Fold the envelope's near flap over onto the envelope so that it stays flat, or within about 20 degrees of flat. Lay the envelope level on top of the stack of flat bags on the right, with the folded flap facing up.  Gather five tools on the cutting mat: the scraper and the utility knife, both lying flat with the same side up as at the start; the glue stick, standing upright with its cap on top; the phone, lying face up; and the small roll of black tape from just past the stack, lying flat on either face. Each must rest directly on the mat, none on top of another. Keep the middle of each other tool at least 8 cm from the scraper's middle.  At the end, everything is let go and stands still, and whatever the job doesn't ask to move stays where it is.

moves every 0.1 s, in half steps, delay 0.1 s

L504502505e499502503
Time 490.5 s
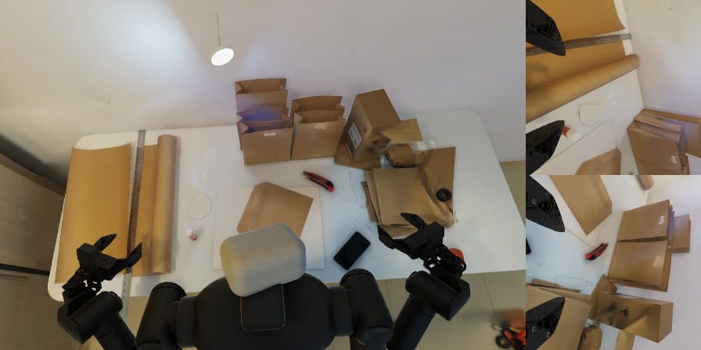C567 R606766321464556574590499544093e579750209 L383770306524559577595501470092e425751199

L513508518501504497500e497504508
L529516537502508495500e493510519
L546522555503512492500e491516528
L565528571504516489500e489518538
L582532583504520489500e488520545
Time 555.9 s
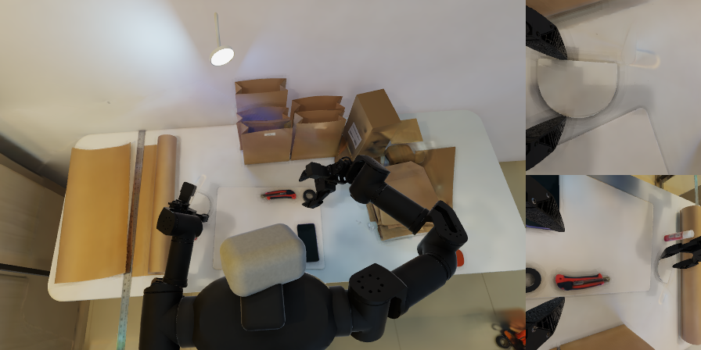C567 R533791351442582497494500600093e617713286 L426827344514593534593500462083e425762248

L501476506
L503490505
L502496504
L502496504
L502496504
L502496504
hold
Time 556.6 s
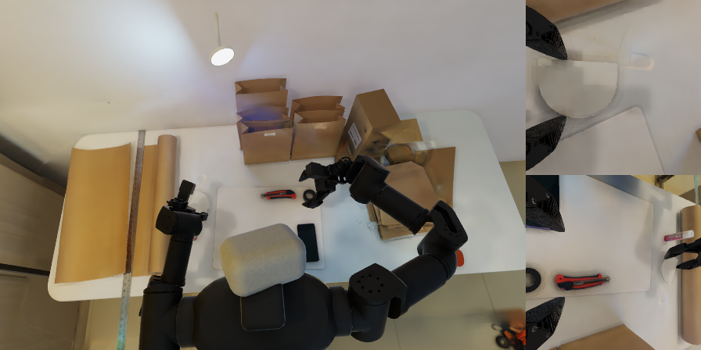C567 R533791351442582497494500600093e617713286 L426825345514593535592500462083e423762249

hold
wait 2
L515498508500506500490e496498506
L550492527504526498490e490494520
L592486545506550499490e479488534
L620488542505566502490e471482547
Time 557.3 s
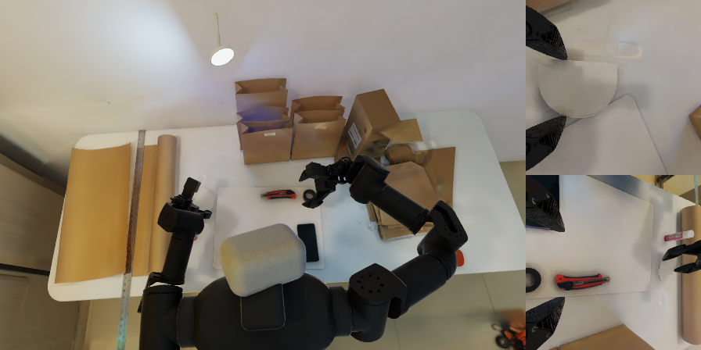C567 R533791351442582497494500600093e617713286 L436823350522592534584500445083e421760253

L629494525504576503490e468476553
L615504499499576503490e466474549
L587514478495566504490e468472544
L556518473495550507490e473476535
L527514478496532506490e484484521
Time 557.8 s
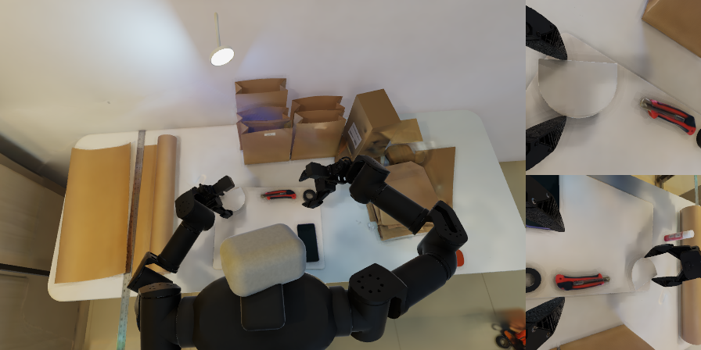C567 R533791351442582497494500600093e617713286 L463824350536592515538500407083e414755263

L508506489499512503490e493494508
L499504498
hold
hold
hold
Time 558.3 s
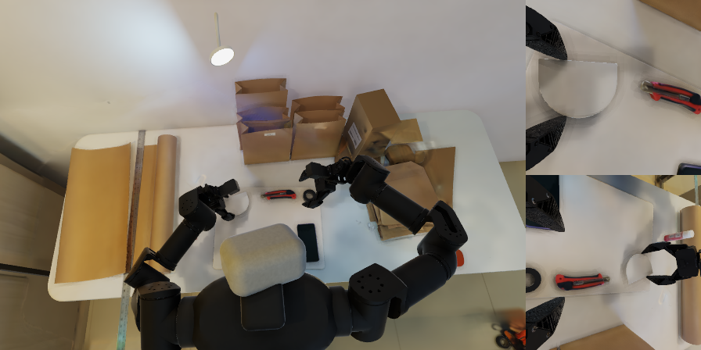C567 R533791351442582497494500600093e617713286 L464825348535593512533500405083e412753265

hold
L500510500
L500520500
L501518497
L501518497
L502520499
L501520497
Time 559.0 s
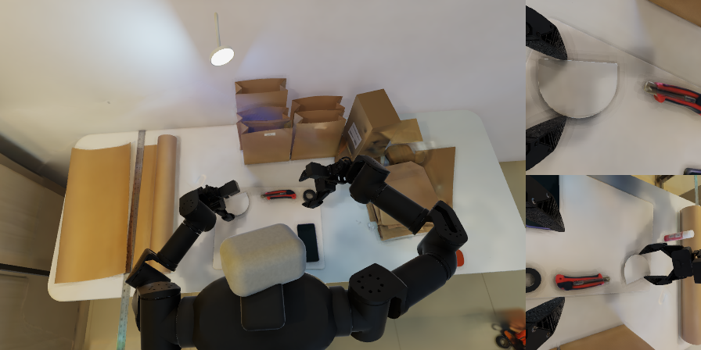C567 R533791351442582497494500600093e617713286 L463828349535593513532501405083e413754265

L501516497
L502514499
L502508499499500498514
L501504497499500498510
L499502498500500500508
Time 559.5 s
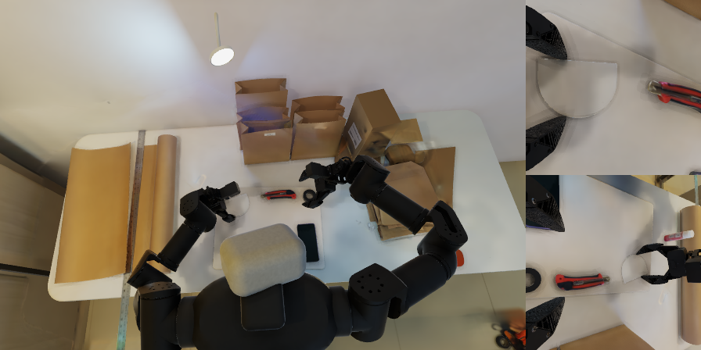C567 R533791351442582497494500600093e617713286 L464831349536593512532500405085e414754265

hold
hold
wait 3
L500488500500500500494
L500476500500500500494
L500480500500500500495
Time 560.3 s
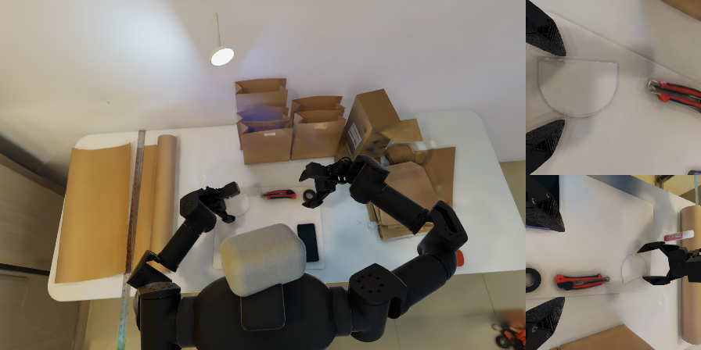C567 R533791351442582497494500600093e617713286 L464830348536593512532500405088e413754264

L501480502500500500481
L500474500498500501483
L499474503500500500487
L499486503502500499495
hold
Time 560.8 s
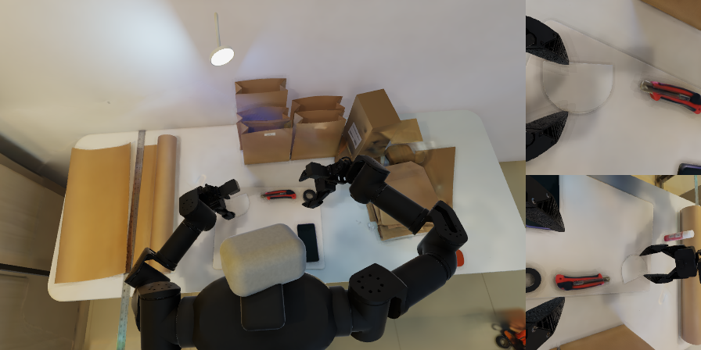C567 R533791351442582497494500600093e617713286 L464825349536593512532500405070e412753265

hold
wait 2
L498498496e498500496
L493492486498496492500e492504479
L484482472498492486500e486508456
L469470464499488480500e480510434
